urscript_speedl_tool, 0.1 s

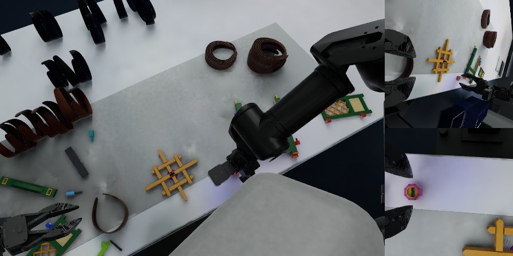R 160 840 174, 0 100 0, -53 0 85, 49. L -336 713 21, 83 41 37, 49 -23 -84, 34. Camera 872, 0 93 38, 100 0 0

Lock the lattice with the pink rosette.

speedl(in_tool([-0.003, -0.002, 0.010, 0.00, 0.00, 0.00]), a=5) # right
rq_move(118) # right
speedl(in_tool([0.000, 0.000, 0.000, 0.00, 0.00, 0.00]), a=5) # left
rq_move(160) # left
